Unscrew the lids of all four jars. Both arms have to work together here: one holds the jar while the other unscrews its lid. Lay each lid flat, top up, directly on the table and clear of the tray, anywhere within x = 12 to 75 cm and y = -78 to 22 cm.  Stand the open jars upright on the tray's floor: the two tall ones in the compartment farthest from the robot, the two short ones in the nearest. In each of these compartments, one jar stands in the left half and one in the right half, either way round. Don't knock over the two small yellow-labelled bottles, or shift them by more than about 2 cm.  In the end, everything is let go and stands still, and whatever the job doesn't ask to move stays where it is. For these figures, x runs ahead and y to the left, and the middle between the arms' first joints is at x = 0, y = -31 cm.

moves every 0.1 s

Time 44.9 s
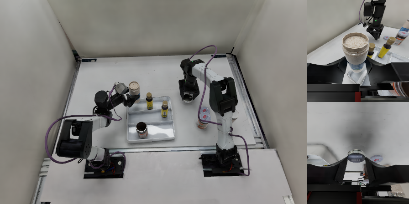C559 R550729391500600500600500504057 L473695384579502562562506421059

L501521496492502500490
L501520496492502500490
L501515496494502500490
L501507497496501500490
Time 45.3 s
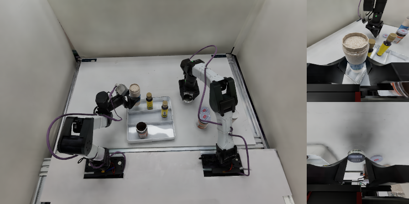C559 R550729391500600500600500504057 L474700383580505560560501420059

L500501499
L500500499
hold
hold
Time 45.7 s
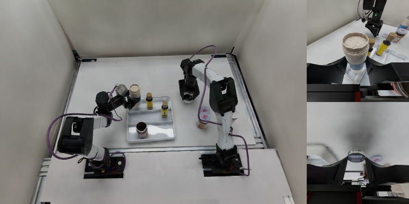C559 R550729391500600500600500504057 L474701383580506560560500420059

hold
L500497501
L500496501
L500496501
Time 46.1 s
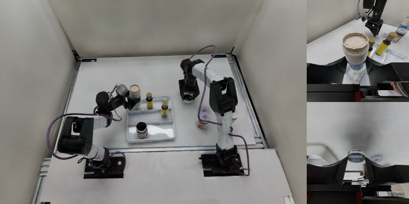C559 R550729391500600500600500504057 L474702382580507560560499420059

L500495501
R500507499 L500503501
R499514500 L500510501
R500518500 L501519501
R500522498 L501526500
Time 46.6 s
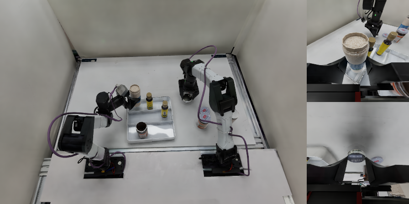C559 R550730392499600502600500504057 L474703383580506560560500420059

R501522495 L500528499
R502518494 L500519499
R502515495 L501511500504500499490
R502514495 L501509500504500499490
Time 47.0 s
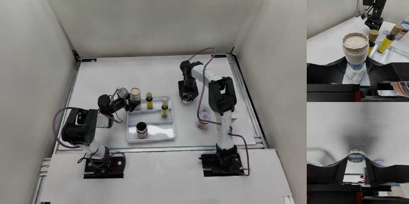C559 R549733393499600502600501504057 L474709383580507560560499420059

R502514494 L500511500
R502515493 L500513499
R502513492 L500512499
R502511492 L500513498
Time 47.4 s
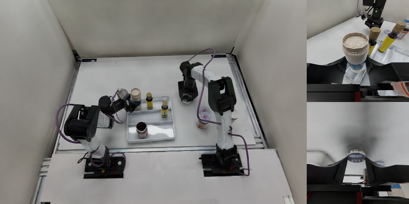C559 R549735393499600502600501504057 L474711383580506560560500420059

R502509492 L500512497
R502509493 L500510497
R503509492 L500507497
R502507493 L500505498
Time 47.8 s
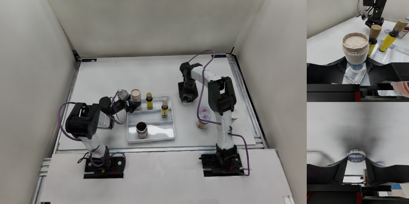C559 R550736392500600501600500504057 L474713383580506560560500420059

R501504496 L500506497
L500507497
L500507497
L500504498
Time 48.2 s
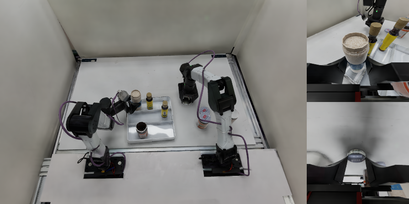C559 R550737391500600501600500504057 L474714383580506560560500420059

hold
hold
hold
R500500499500500500530 L500500500500500500528
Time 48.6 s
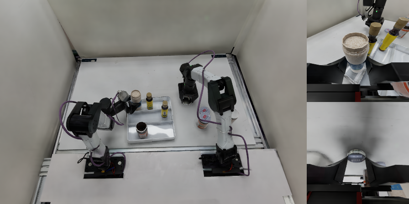C559 R550737391500600501600500504058 L474714382580505560560500420059

R501500499500500500530 L500500500500500500528
R501500500500500500528 L500500500500500500526
L500505499497500501500
R499498501 L500508498495500501500
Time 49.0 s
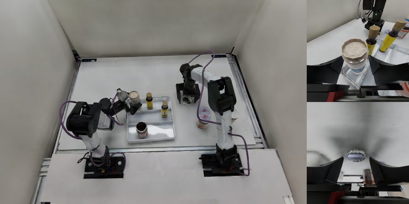C559 R550737391500600500600500504086 L474712383580503560560503420085

R499498501 L500508498495500501500
R499499501 L500508499496500501500
R500493501 L495502495497500501500
R500487501 L490497492
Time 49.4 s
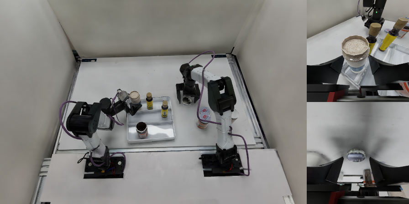C559 R550737391500600500600500504086 L473714382580505560560500420085

R501475499501501500500 L480489485
R502463497 L472484478
R507448490502505501500 L475476478502500499500
R512435483504508501500 L482470480503501498500
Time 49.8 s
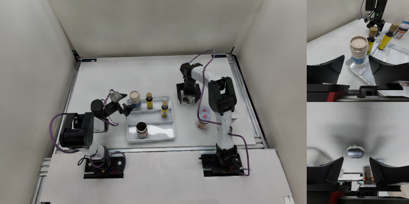C559 R551733389501600498600499503086 L465706378578502563563503422085

R518427472505512501500 L495463484505500496500
R523429462505515501500 L502458488505498494500
R524446453501515501500 L512465491504497493500
R523462451499515500500 L518473494503496492500
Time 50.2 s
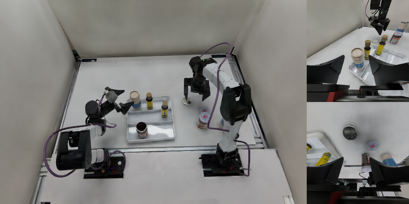C559 R557713380499600505600502491086 L466691374578492562562510422085

R519473455499514500500 L521483498501495492500
R516481456499514500500 L526488498501493492500
R515484456500514501500 L530486498504490491500
R514486457501515501500 L533485496506490491500
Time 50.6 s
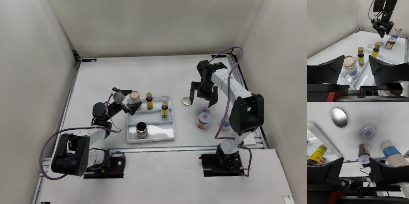C559 R563708368499600505598502480086 L478688371579487560561507421085

R512491461501514502500 L533485496507488491500
R509495466501512502500 L530486497507486492500
R507500468500511502500 L530489497506485492500
R504502475500509501500 L528493496505485494500
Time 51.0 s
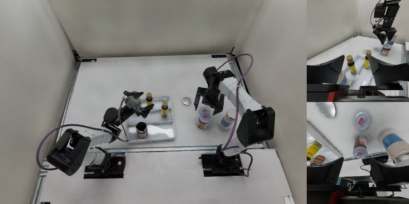C559 R567707357499600505595503470086 L493685366577480561563506423085

R502501482501508502500 L527494496504484495500
R501500488502507502500 L526491495504483495500
R501500492502505502500 L515488500505485495500
R500499496502504501500 L515485500505484495500
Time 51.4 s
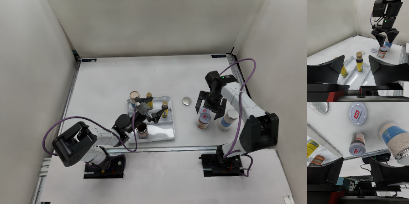C559 R568708352499600505594503465086 L504687360573480565568507427085

R499498500502503501500 L517484498504484494500
R499498501502503501500 L527485491503485494500
R499498501 L522488492503488495500
R499498500 L518491495501485496500
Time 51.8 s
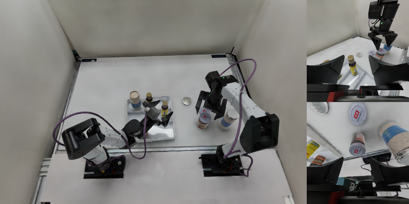C559 R568708352498600506593504464086 L513687355569479569572507431085

R499498500 L518493494500484497500
R499498499 L526495488498483497500
L520496489499487497500
L516505494496484499500
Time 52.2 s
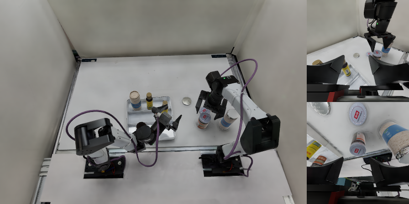C559 R568708352498600507593505462086 L523687350563480575577506437085

L516512496494482500500
L518512495494484500500
L519524495492485502500
L513534502490484504500
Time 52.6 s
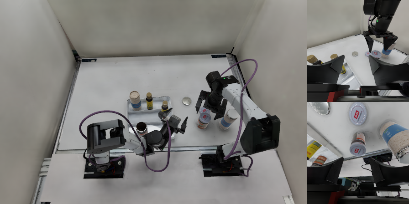C559 R567708352498600507593505462086 L530691348553484583584503446085

L511538506490483504500
L509540505490486504500
L505536504491488503500
L502530504492490502500
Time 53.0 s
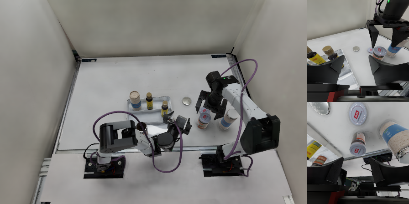C559 R567708352498600507593505462086 L533701350544493590590503456085

L502525503494492501500
L503522502495493501500
L502518501496495501500
L502515501496495501500
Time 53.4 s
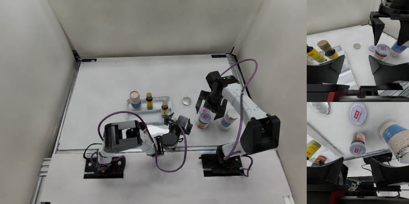C559 R567708352498600507593505462086 L534706351539497592592501461085

L501513500497496501500
L502514501497495501500
L502516501497496502500
L501517501497496502500
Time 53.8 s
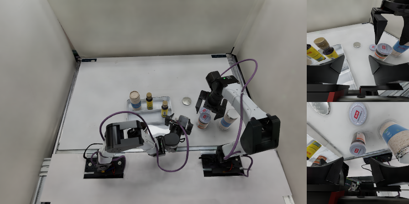C559 R567708352498600507593505462086 L535708351538500593593501462085

L500513500498496501500
L500509500499496501500
L500507500499497501500
L500505500
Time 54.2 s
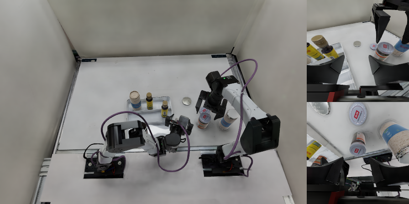C559 R567708352498600507593505462086 L535710351537501593593501463085

L500505500
L500505500
L500504500
L499504499
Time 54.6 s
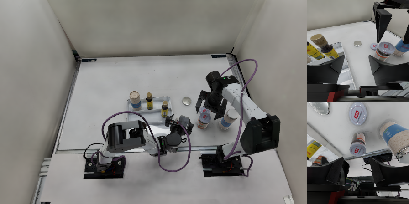C559 R567708352498600507593505462086 L535710352535501594594501465085

L499503499
hold
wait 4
R501507500498500499500
R501512500497500499500
